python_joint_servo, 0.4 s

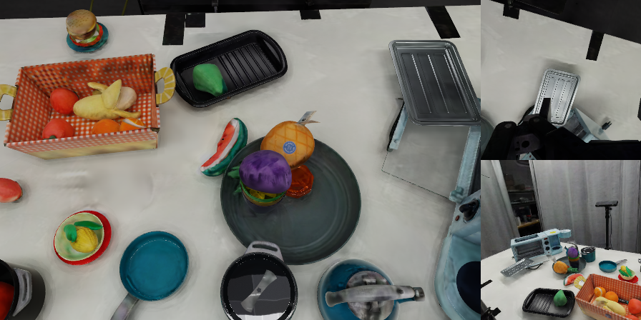R joints 17 -39 10 -135 20 102 6, 298 245 468, -2 24 -97, -29 93 24, 88. Camera 954 -43 617, -45 0 -89, 0 100 -1
arm.servo_j([0.299, -0.680, 0.181, -2.357, 0.349, 1.776, 0.098])
arm.gripper.move(0.088)

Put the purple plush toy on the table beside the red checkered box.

arm.servo_j([0.290, -0.569, 0.119, -2.337, 0.286, 1.832, -0.078])
